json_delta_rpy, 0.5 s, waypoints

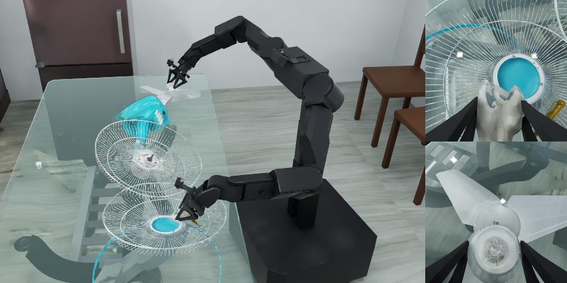R 376 -632 82, 68 15 -72, 22 -97 0, 62. L 626 374 119, 69 -22 -69, -42 -90 -13, 47. Camera 907 1487 1201, -28 -78 -56, -94 34 0

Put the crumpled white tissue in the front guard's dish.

{"right": {"position": {"x": 30.1, "y": 6.4, "z": -11.9}, "rotation": {"roll": 0.0, "pitch": -0.4, "yaw": -0.3}, "grip": 0.21}, "left": {"position": {"x": 20.0, "y": -33.0, "z": -40.4}, "rotation": {"roll": 0.4, "pitch": -0.3, "yaw": 0.0}, "grip": 0.03}}
